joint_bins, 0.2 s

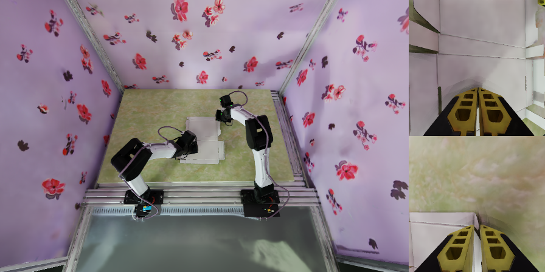R joints 19 128 96 -30 -5 27, 499 -116 20, 40 24 -89, -5 -96 -28, 7. L joints -42 97 44 -2 0 -44, 284 43 15, 42 -38 -83, -5 -92 39, 0. Camera -165 -5 951, 50 -1 -87, 0 -100 1

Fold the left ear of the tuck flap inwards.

128 128 128 128 128 128 126 128 128 128 128 128 128 0
